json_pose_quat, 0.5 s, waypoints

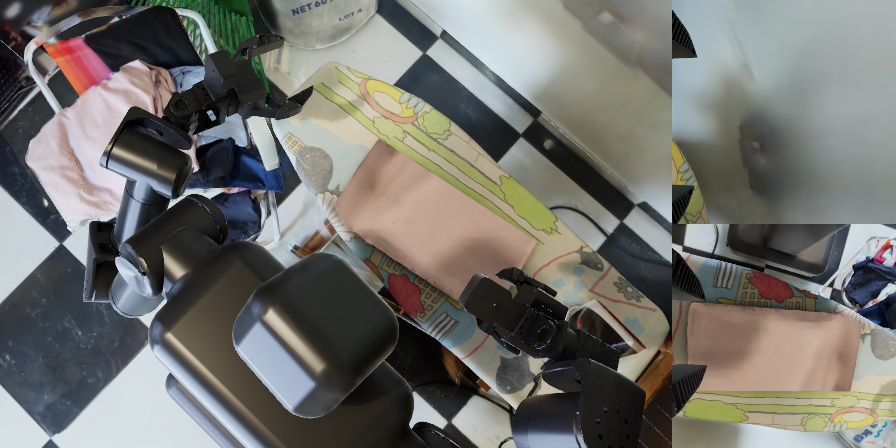R 281 -158 256, 13 34 -93, 96 21 20, 52. L 372 335 193, 93 -26 -24, -28 -96 -4, 94. Camera 77 -18 1221, 12 11 -99, 69 -73 0
{"right": {"position": [0.281, -0.158, 0.256], "rotation": [0.055, -0.605, -0.775, -0.175], "gripper": 0.052}, "left": {"position": [0.372, 0.335, 0.193], "rotation": [0.071, 0.779, -0.123, 0.611], "gripper": 0.094}}

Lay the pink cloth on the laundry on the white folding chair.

{"right": {"position": [0.279, -0.254, 0.320], "rotation": [0.085, -0.578, -0.759, -0.286]}}
